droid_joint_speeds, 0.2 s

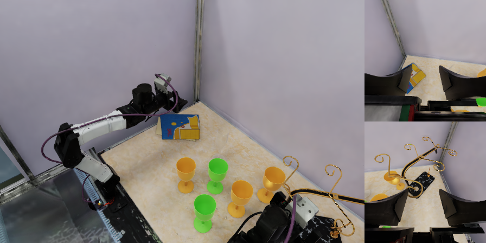R joints 3 57 58 -12 14 1, 352 -326 315, 96 -19 -20, -19 -98 3, 87. L joints 0 66 60 7 -5 -5, 412 321 346, 100 9 -1, 10 -99 8, 78. Camera -107 -362 1019, 45 57 -69, 78 -62 0

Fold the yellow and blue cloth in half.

[0.00, 0.00, 0.00, 0.00, 0.00, 0.00, 0.00, 0.10, 0.09, -0.09, -0.03, -0.15, -0.08, 0.11]
